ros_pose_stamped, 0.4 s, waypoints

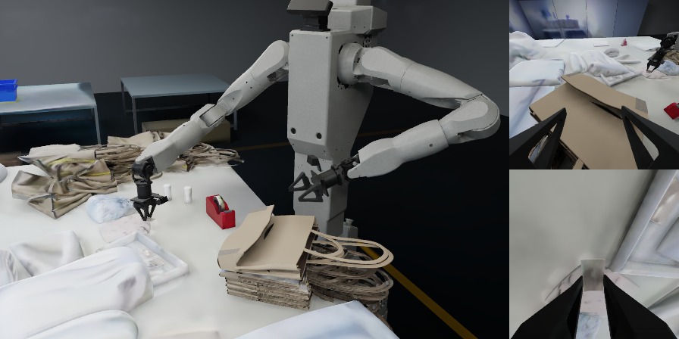R 562 -485 81, 1 4 -100, 99 16 2, 31. L 436 164 315, 78 -53 -32, -56 -83 -1, 85. Base. Head 0 52. Camera 1720 1013 960, -73 -59 -34, -63 78 0
right_pose: {position: {x: 0.5623, y: -0.4854, z: 0.0806}, orientation: {x: -0.648, y: -0.761, z: -0.019, w: 0.009}}
right_gripper: {position: 0.0310}
left_pose: {position: {x: 0.4362, y: 0.1642, z: 0.3151}, orientation: {x: 0.775, y: -0.244, z: 0.558, w: 0.167}}
left_gripper: {position: 0.0850}
base: {forward: 0.0000, left: 0.0000, turn_left: 0.000}
head: {pan: 0.001, tilt: 0.909}

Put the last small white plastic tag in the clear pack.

right_pose: {position: {x: 0.6426, y: -0.4511, z: 0.0772}, orientation: {x: -0.738, y: -0.674, z: -0.017, w: 0.006}}
right_gripper: {position: 0.0284}
left_pose: {position: {x: 0.4362, y: 0.1642, z: 0.3152}, orientation: {x: 0.775, y: -0.244, z: 0.558, w: 0.167}}
left_gripper: {position: 0.0853}
base: {forward: 0.0000, left: 0.0000, turn_left: 0.001}
head: {pan: 0.000, tilt: 0.908}
